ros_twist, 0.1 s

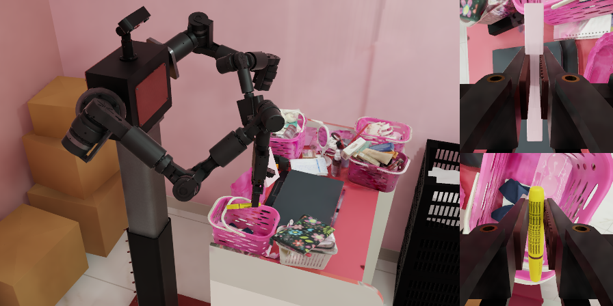R 492 -198 214, -5 -5 -100, 38 -92 2, 13. L 460 -13 276, 39 -40 -83, -90 4 -44, 7. Camera 869 -1471 1321, -29 77 -56, 94 35 0

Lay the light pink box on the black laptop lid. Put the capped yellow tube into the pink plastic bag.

right_twist: {linear: {x: -0.079, y: 0.238, z: 0.033}, angular: {x: 0.58, y: -0.48, z: 0.85}}
right_gripper: {position: 0.008}
left_twist: {linear: {x: 0.168, y: 0.201, z: -0.105}, angular: {x: 0.20, y: -0.65, z: 0.23}}
left_gripper: {position: 0.002}
